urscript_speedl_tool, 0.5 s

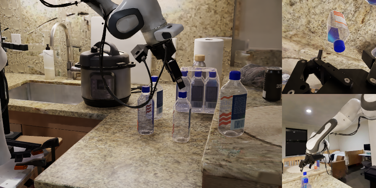R 131 292 1134, 41 91 5, -13 0 99, 87. Camera 377, 0 28 96, 100 0 0

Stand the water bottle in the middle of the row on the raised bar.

speedl(in_tool([0.000, 0.001, 0.001, 0.00, 0.00, 0.00]), a=5)
rq_move(1)
